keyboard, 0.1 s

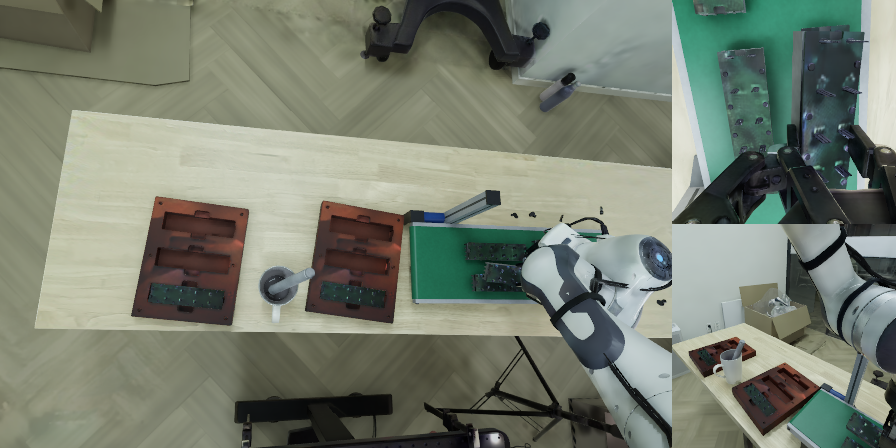R 595 855 76, 3 100 0, -8 1 -100, 42. Camera 1004, 18 96 20, 98 -18 0

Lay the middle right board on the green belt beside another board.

> d15 f1 s1 x40
